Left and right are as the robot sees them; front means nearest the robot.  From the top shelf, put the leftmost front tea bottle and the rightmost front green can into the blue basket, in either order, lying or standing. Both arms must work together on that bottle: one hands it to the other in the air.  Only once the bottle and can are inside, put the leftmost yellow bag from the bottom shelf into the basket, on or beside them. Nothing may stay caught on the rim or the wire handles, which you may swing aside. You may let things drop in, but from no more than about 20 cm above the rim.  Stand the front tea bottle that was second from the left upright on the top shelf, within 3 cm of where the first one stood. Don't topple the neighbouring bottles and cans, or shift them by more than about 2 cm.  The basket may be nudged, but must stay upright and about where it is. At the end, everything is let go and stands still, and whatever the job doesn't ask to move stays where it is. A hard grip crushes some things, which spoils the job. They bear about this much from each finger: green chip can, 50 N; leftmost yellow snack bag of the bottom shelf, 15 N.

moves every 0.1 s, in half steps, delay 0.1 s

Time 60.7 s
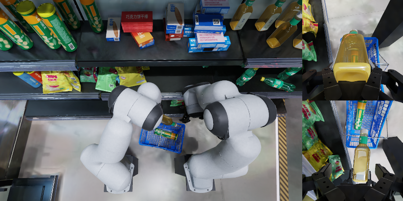C568 R552788338458590507485501401084e569629289 L518811336549587488478499403054e485651303

R560426492504492480500 L458524480506498520490
R561424492504492480500 L456526478506498521490
R565424491504490476500 L452528479506498523490
R572418495503488474500 L446530479507496525490
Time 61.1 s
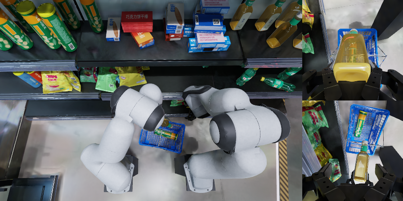C568 R560778340466594504493502400084e571624277 L512815334541590490477499403054e487652304

R558430494504492480500 L456524480506496521490
R556428492504492481500 L454526479506498521490
R557426490502490480500 L450526479506498523490
R565420491502488476500 L443530478509498527490
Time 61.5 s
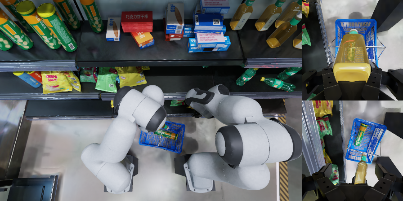C568 R569769342476597503502504400084e573622266 L506819332533594491477499403054e490655304

R553434491502492480500 L452524481506498523490
R554430495504492480500 L450526479506498523490
R554428497504488478500 L448526481506498523490
R562422500503486474500 L442528482509498527490
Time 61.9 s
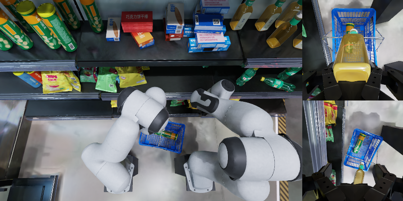C568 R577761342485599502509504400084e573621256 L500822330525597493477499403054e492657304

R550434501504490478500 L450524485506498523490
R551430505504490478500 L452528485506498523490
R555426505504488476500 L450530487509498525490
R561418506505486473500 L444534487509498527490
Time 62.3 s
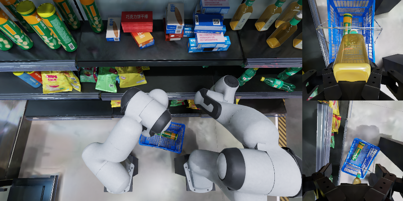C568 R585752343495600503518504402084e571621248 L494826328517598495478499403054e495660304

R551432505504490478500 L453530491509500525490
R551428505506490477500 L457536488506500523490
R553426505506486475500 L457542488508498523490
R561418506507482471500 L454546486509498525490
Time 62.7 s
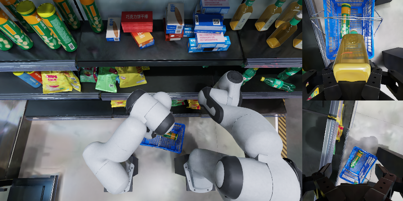C568 R593743345504600505524504403084e569621241 L489830326510599497478499403054e500665303

R549430503506486475500 L459538488508500523490
R551426503508484475500 L465544487506500521490
R551422503508482475500 L469548489506500520490
R557414504509480473500 L471554491506498520490
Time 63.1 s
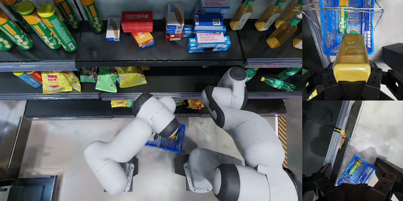C568 R600733347514599509532504405084e567622236 L486836324504600498478499403054e505672302

R546428501508484477500 L471544493506498518490
R548424501510484477500 L477546492506500516490
R550422501510482475500 L483548492505500512490
R557412502511480473500 L489554491505500510490
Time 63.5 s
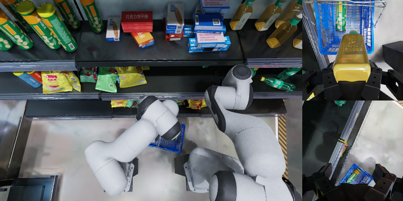C568 R606723349522596515541505409084e565624231 L485843323501600498478499403054e509680301

R546428499510484477500 L491544493505498508490
R546424501512484477500 L495548490505498506490
R547420503514482477500 L499550492504498504490
R551412507516478474500 L503554492
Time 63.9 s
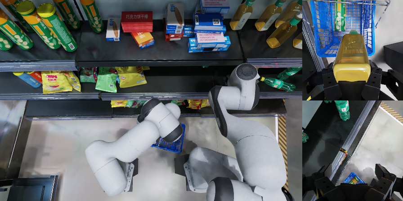C568 R613713351530593522549504413084e563626226 L487850322501600499478499402054e512686300

R541428506514484479500 L497542492
R541426506516482478500 L499546492502500504490
R541422510518480476500 L501548490
R548412513520478474500 L505554487502498502490
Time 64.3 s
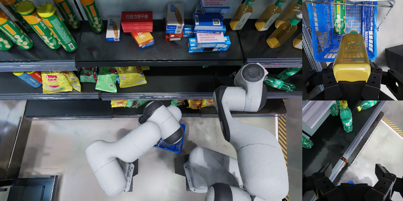C568 R619703352536589530557505418084e562627222 L489856321502600498477499403054e514692299

R537430508516484478500 L501544488
R539426508516482478500 L502548484502496502490
R539422512518480476500 L504552483
R546412516520478474500 L508558481502496502490
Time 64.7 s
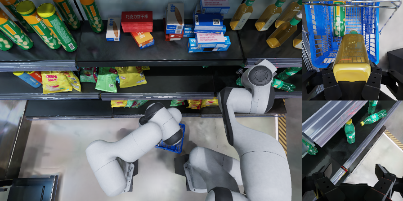C568 R625693354540583539564505423084e561629219 L492862321505600498476499403054e515698299

R550406519521476474500 L510564481502496500490
R550404521521476474500 L510568481
R547408523521476474500 L508566481500496502490
R543410530523474474500 L508568481500494502490
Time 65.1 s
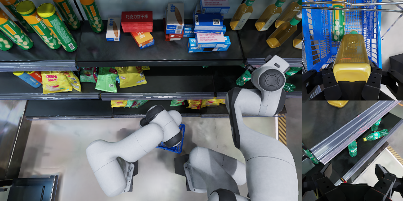C568 R633681357544574551572504431084e562629217 L495870320508600498476500403054e516705298

R540410538526474475500 L510570481500494500490
R536418541524474478500 L508568481500494500490
R535420551524474480500 L508570481502492500490
R534422559526472479500 L510570481502492500490
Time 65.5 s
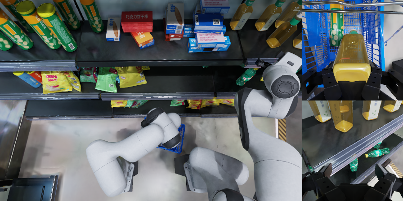C568 R640669361545563564580503440084e566629217 L499879318511599497475499403054e515714297

R532428559524474481500 L510568481500492502490
R532428563526472481500 L510570481500492502490
R533424565526472481500 L512572481500492500490
R530428563526474483500 L508568481500494502490
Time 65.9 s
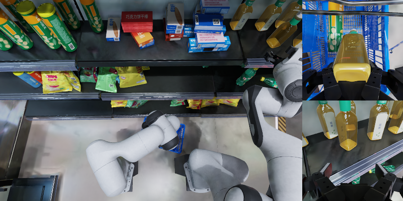C568 R646659368541551576587503451084e574628219 L503887317514599496476500403054e514722296

R531424565526474483500 L500550484500494502490
R533420567528472483500 L492534485500494504490e491534493
R528424561529474485500 L489520487501494506490e494520497
R519442544521482490500 L487510489501494506531
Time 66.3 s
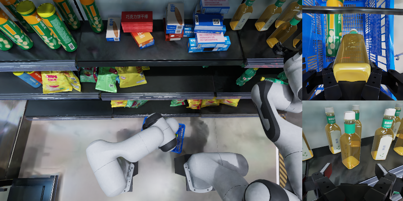C568 R652651376534539586593501463084e587627223 L505894316516599496475500403054e513728295

R507460525514490495500 L485506489501494508531
R495470513510494497500 L483504490501494508531
R491476507510496499500 L483504490501494506522
R490480505508498499500 L487504491500494504513
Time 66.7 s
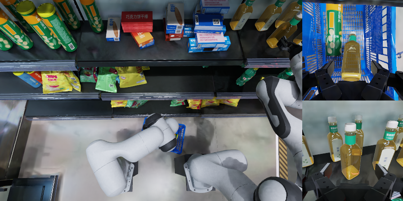C568 R655647380530534589595499468084e594628225 L505894316515599497476500403076e513728295

R492482503508498499500 L491504493
R494486503506498499500 L491504495
R494490503 L496504496
R496496500 L498504498
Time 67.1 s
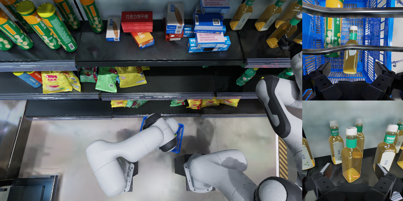C568 R654645380530532590595500469084e595628225 L503894315514599497478500402085e513729295

hold
hold
hold
hold
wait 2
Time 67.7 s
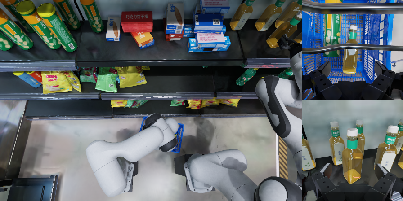C568 R654644381530531590595500469084e595628225 L503895315514599497479500402085e513729295

L492472501499488494500
L486442499501476488500
L484434500499476486500
L482408502498472480500
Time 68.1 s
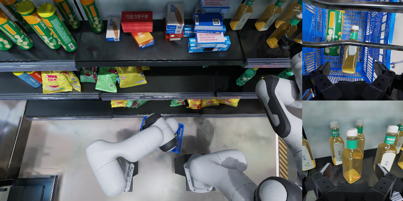C568 R654644381530531590595500469084e595628225 L502893315515599499486501401085e513727296

L482390504500466476500
L484398502500472478500
L478394502500468476500
L476392502499464474500
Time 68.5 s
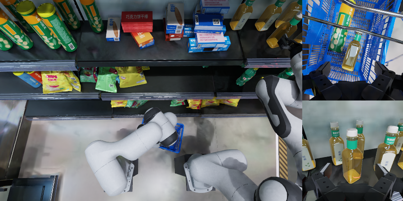C568 R654644381530531590595500469084e595628225 L500884316523597502502501400085e512718301

L467396509501458470495
L459402514501454470495
L454414521501452468493
L452424525501450468500
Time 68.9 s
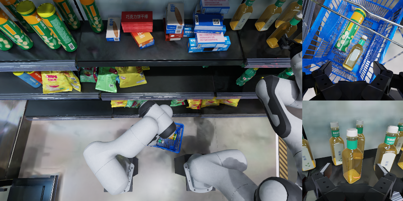C568 R654644381530531590595500469084e595628225 L495874318533594508523500403079e506708309

L451436529501450468492
L449446531501448470495
L449456535501448470492
L449464537499448468495
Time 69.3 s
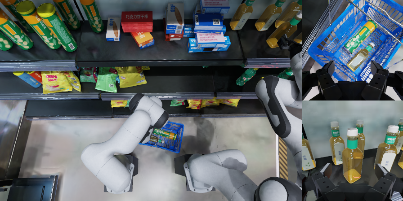C568 R654645380530531590595500469084e595628225 L486869323542589518546496411070e495704318

L450470539499448468489e407490552
L448474539499448468494e402496548
L445478538499448468490
L447482533499450466494
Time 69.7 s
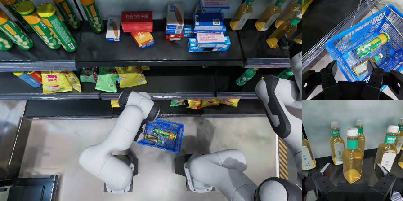C568 R654645380529531590595500469084e595628225 L478867331546583531567490426058e483704325

L449486529499450466490
L451488529499452466494
L451490531499452466491
L449490537499452466495e403514518
